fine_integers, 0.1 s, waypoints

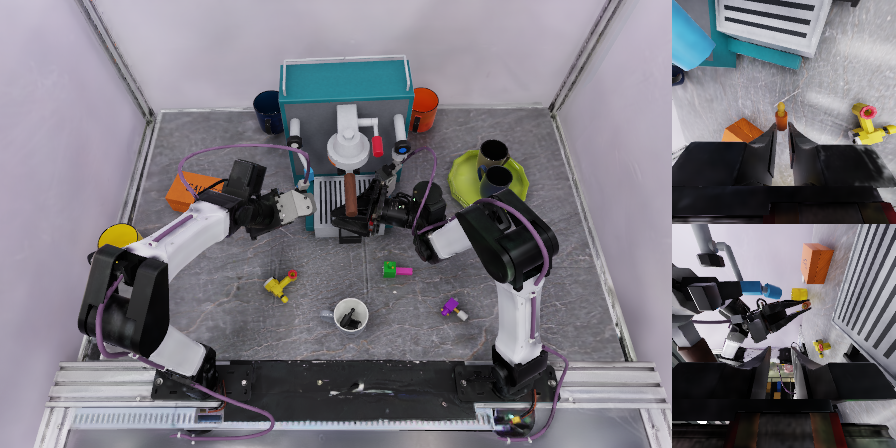R 316 30 140, 24 97 0, -1 0 -100, 32. L 336 186 78, 41 -35 -84, -91 -28 -32, 15. Camera -162 11 952, 49 3 -87, 1 -100 -2
31626,2984,13974,-15590,1973,-1877,3221,33619,18557,7753,23390,-18791,8694,1499

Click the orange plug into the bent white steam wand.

31615,3016,14003,-15631,1905,-1915,3240,35732,16469,10715,25219,-14357,12737,0
